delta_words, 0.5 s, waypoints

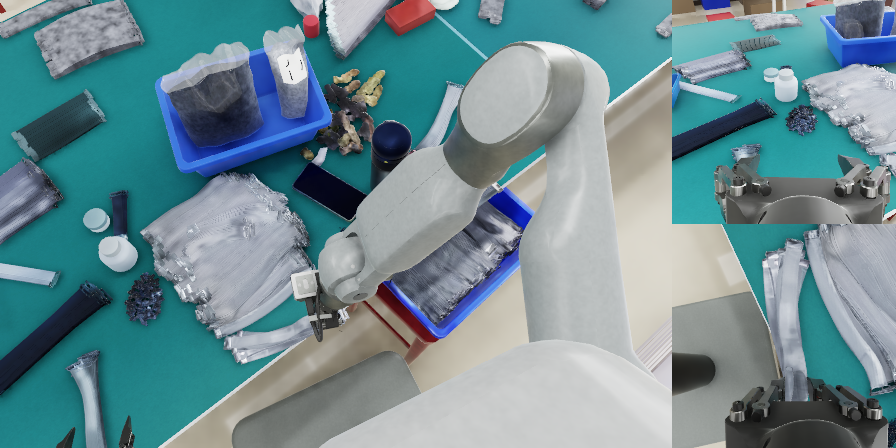R -37 994 224, -19 98 -5, -24 0 97, 26. L -380 870 22, -15 58 80, 98 -2 19, 89. Camera 1051, 0 92 40, 100 0 0

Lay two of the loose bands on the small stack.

R right 9 down 30 away 2 tipaway 1 tipright 3 close 26
